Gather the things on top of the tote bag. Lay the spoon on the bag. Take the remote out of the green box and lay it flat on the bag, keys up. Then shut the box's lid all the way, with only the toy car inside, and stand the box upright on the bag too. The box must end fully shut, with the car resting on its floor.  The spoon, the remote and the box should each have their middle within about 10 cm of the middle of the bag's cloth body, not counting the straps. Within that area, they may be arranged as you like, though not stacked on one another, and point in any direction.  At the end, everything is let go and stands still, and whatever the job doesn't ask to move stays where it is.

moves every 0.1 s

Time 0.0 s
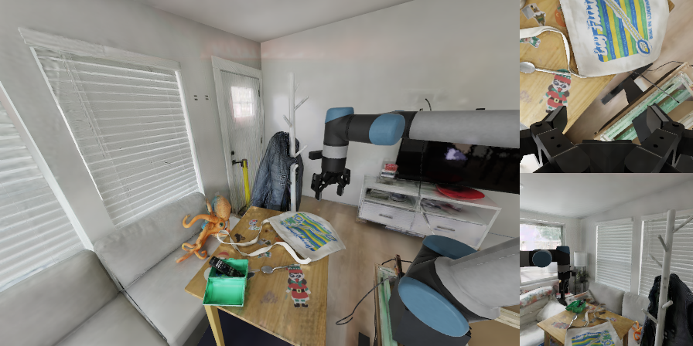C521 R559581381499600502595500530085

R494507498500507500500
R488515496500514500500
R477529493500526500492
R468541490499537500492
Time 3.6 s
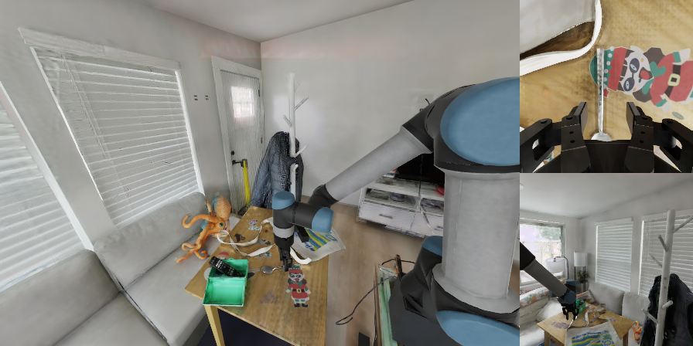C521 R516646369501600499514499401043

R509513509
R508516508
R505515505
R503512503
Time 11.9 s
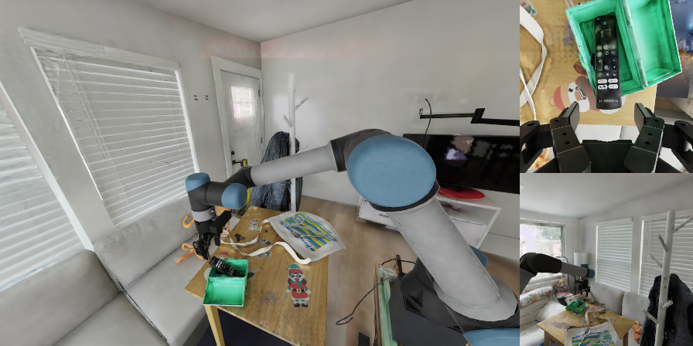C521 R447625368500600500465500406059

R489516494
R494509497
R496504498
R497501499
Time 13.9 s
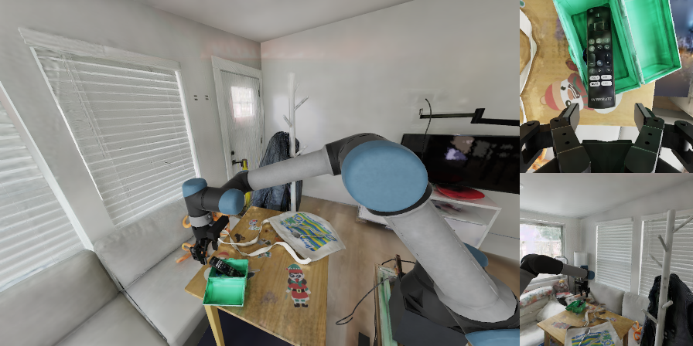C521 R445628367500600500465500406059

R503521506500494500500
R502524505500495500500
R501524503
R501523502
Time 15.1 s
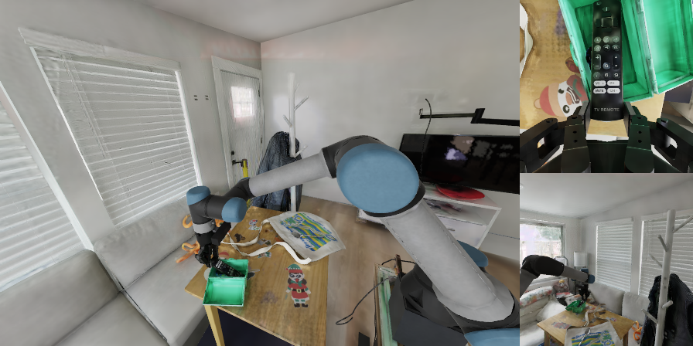C521 R446636368500600500470500405035

R500491500500500500465
R501478500500500500465
R501461500
R500445500
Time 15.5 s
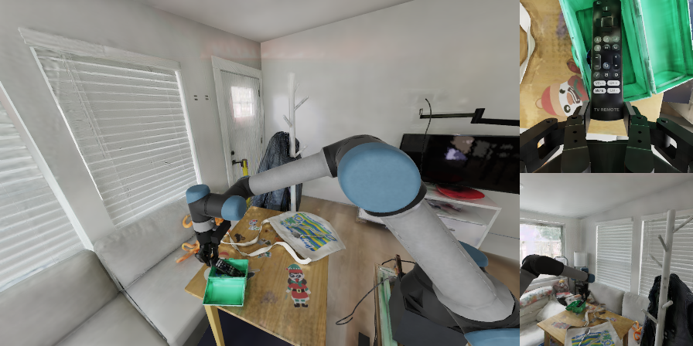C521 R446633368501600500470500405035

R499443500
R498445501
R498458501
R499470501
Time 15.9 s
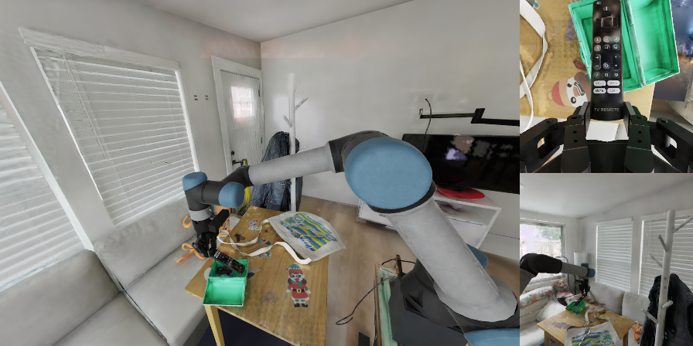C521 R446623368501600500470500405035

R499480501
R499486500
R499489501
R499491501
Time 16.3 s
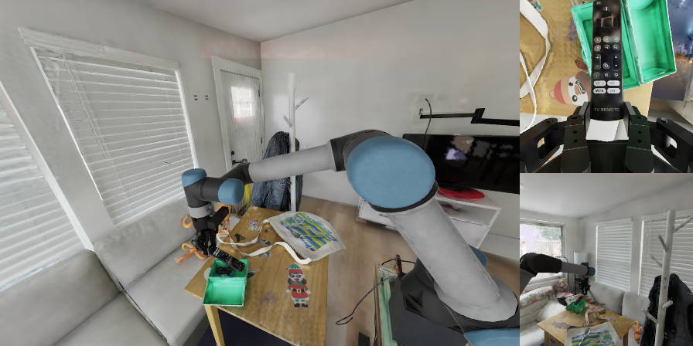C521 R446620368501600500470500405035

R499492501
R499494500
R499496500
hold
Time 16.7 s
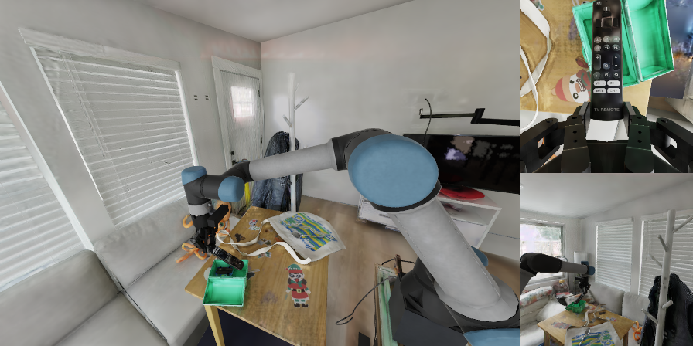C521 R446618368500600500470500405035

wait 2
R500502500
R500502500
R500502500
R500502500
R500502500
R500502500
R500502500
R511503507499499498490
R521504514499498496490
R542507528498497493490
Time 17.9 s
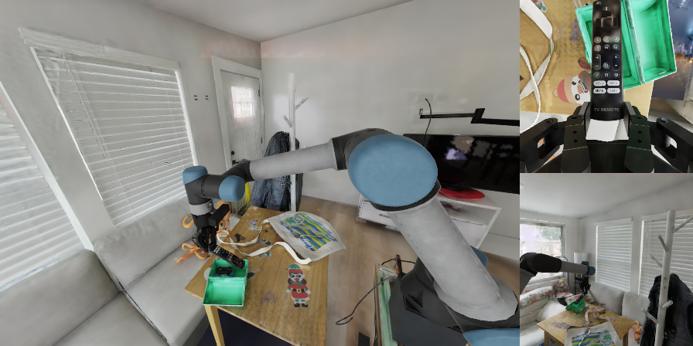C521 R447618369501600500470500405035

R560507540498495491490
R574508550498494489490
R583508556498494487490
R588508559498494487490
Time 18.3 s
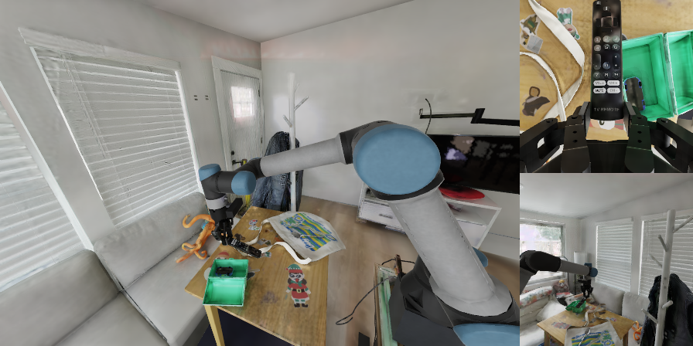C521 R463620380510600498475501403035

R591508560497493486490
R592508560497493486490
R592508560497493486490
R592508560497493486490
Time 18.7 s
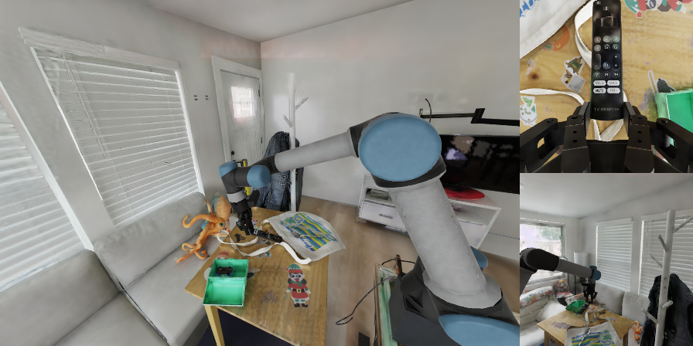C521 R482622393520598497479501402035

R592508560497493486490
R592508560497493486490
R592508560497493486490
R591509559497493487490
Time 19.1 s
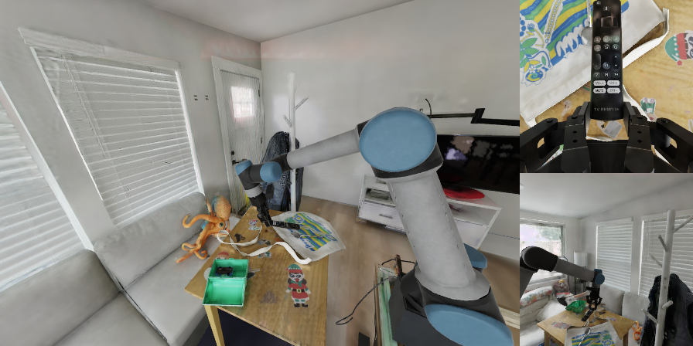C521 R506625410533594496486501401035

R591510559497493487490
R577522549498494489490
R563533540498495491490
R543544526499497494490
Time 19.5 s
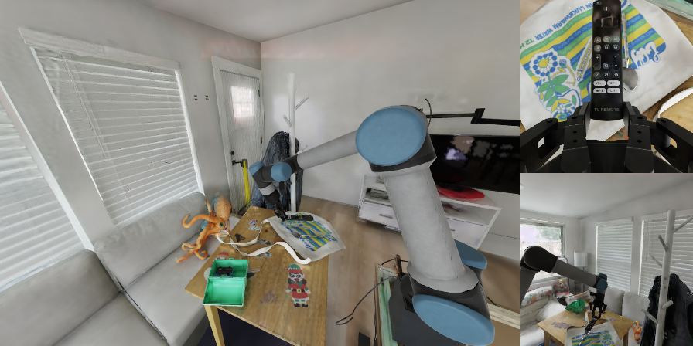C521 R523629422541591496491500400035

R527552515499498496490
R515548507
R508542503
R505534501
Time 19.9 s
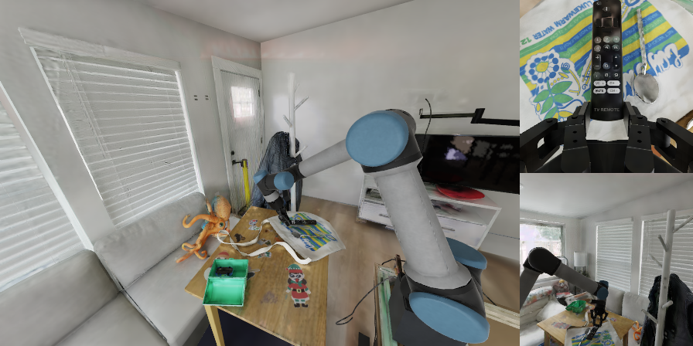C521 R529641426544590497492500400035

R503527500
R503519499
R502513499
R503508499500500500514
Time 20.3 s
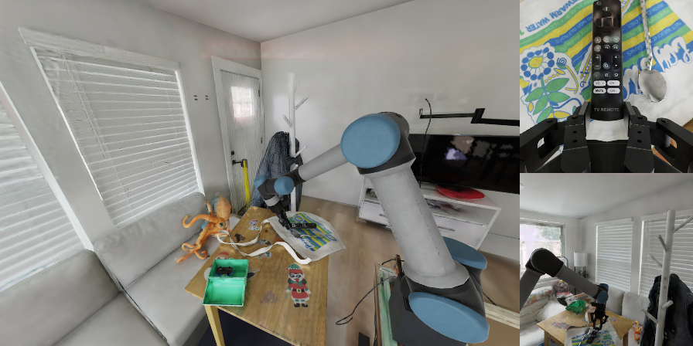C521 R529646426544590497492500400035

R503504499500500500513
R503503499500500500513
R502502499500500500513
R502501499500500500511
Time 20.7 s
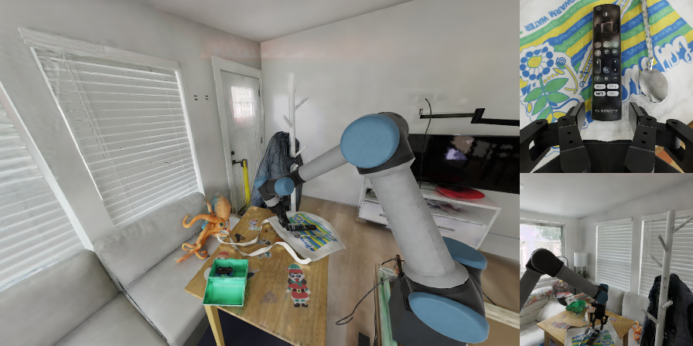C521 R529646426544590497492500400048

R502501499
R502501499
hold
hold
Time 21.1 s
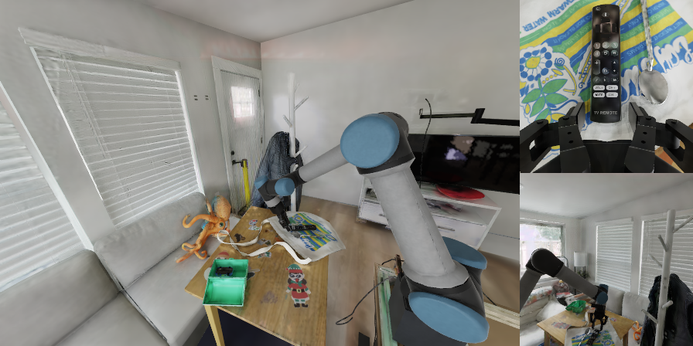C521 R530647426544590497492500400048

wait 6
R499487500
R499475500
R495453494
R490435488502500501500
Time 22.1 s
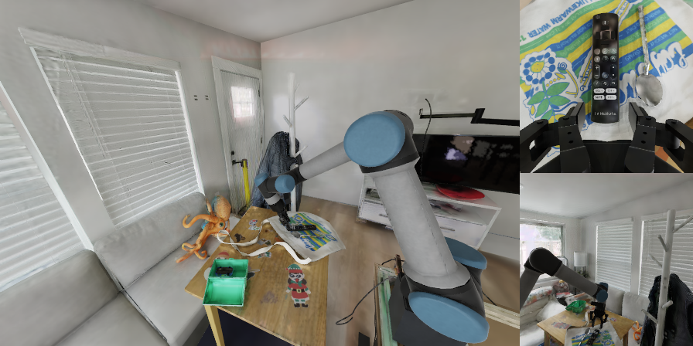C521 R530641425544590497492500400048

R475440469508498503500
R461450451513497506500
R449465436517496508500
R442477426519495509500
